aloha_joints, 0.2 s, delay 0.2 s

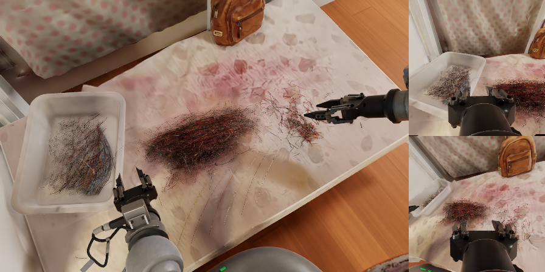R joints -153 28 116 120 96 -41 -19, 378 -385 208, 62 42 -66, 22 -90 -37, 63. L joints 39 -54 18 -132 -77 36 -76, 481 80 153, 83 -9 -54, -11 -99 0, 40. Camera 140 66 934, 38 -22 -90, -50 -87 0
[0.689, -0.951, 0.313, -2.300, -1.339, 0.621, -1.331, 0.41, -2.671, 0.481, 2.026, 2.090, 1.671, -0.723, -0.326, 0.65]

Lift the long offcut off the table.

[0.776, -1.105, 0.566, -2.243, -1.182, 0.477, -1.514, 0.21, -2.691, 0.215, 2.013, 2.177, 2.185, -0.642, 0.184, 0.42]
